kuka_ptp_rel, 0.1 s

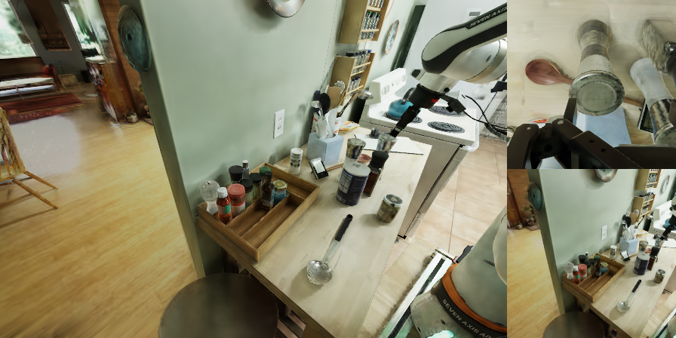R joints 1 -20 -48 -135 0 130 -59, 363 -347 224, 25 5 -97, -20 98 -1, 88. Camera 109 481 535, 67 -49 -57, -59 -81 0

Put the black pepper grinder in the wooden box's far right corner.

PTP_REL {A1 0.30, A2 0.61, A3 -0.49, A4 0.25, A5 0.55, A6 0.19, A7 -0.58}
